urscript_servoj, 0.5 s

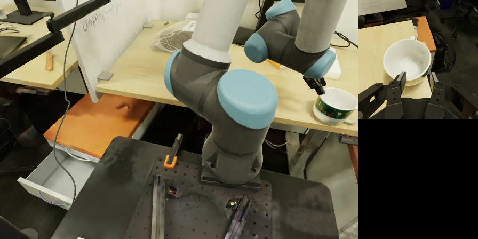R joints -220 -67 142 -183 -129 63, -292 -311 590, -65 22 -73, 33 94 -2, 42. Camera 82 366 1053, 10 -70 -71, -99 -14 0
servoj([-3.8436, -1.1777, 2.4736, -3.1983, -2.2565, 1.0962])
rq_move(130)

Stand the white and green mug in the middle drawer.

servoj([-3.8967, -1.1939, 2.4638, -3.1430, -2.3035, 1.1355])
rq_move(129)
